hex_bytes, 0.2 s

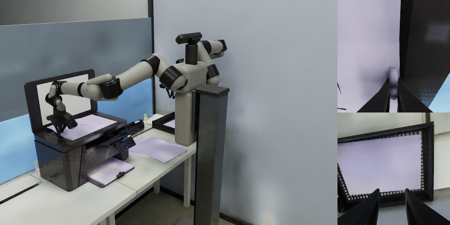R 23 591 1937, -7 100 -6, -68 -1 74, 31. L -535 577 1304, -16 98 13, -59 1 -81, 8. Base. Camera 836, 0 34 94, 100 0 0

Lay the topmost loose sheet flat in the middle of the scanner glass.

800800800800800800A5F7F78027FC7FF7F27FCFAA800800800
